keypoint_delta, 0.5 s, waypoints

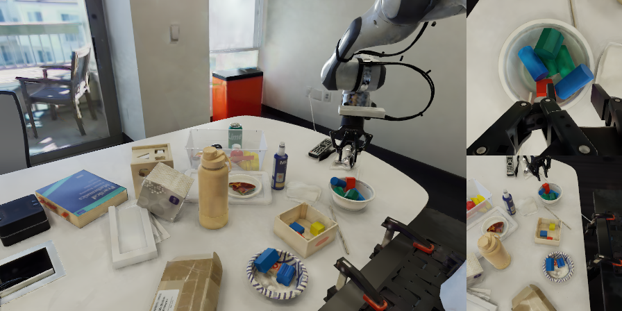R 402 487 906, -6 93 -35, -97 3 22, 43. Camera 639, 1 47 88, 100 -2 0

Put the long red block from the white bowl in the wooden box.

R526518543507496494515500487
